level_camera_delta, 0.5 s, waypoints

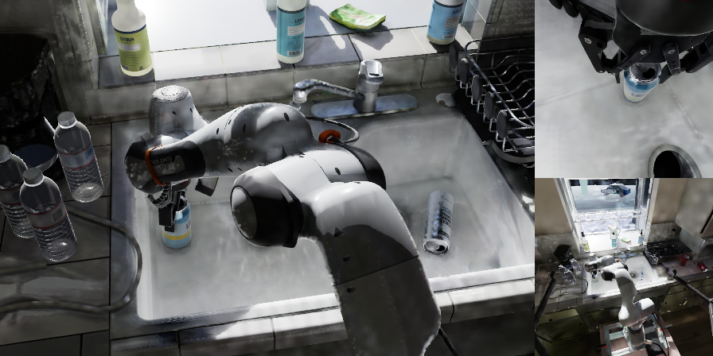R -208 1051 935, -8 100 -2, 18 3 98, 82. Camera 890, 0 71 71, 100 0 0

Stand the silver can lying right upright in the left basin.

R554396471501517498499
